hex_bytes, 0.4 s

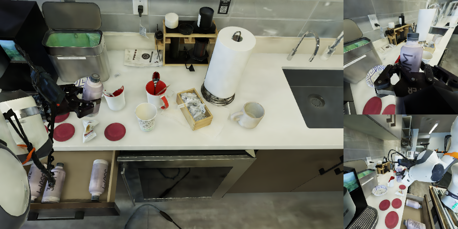R -248 642 513, 63 42 66, 70 7 -71, 63. Camera 1047, 4 82 56, 100 -5 0

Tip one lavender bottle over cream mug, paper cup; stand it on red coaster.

64C46F6CCC569FA696BBF
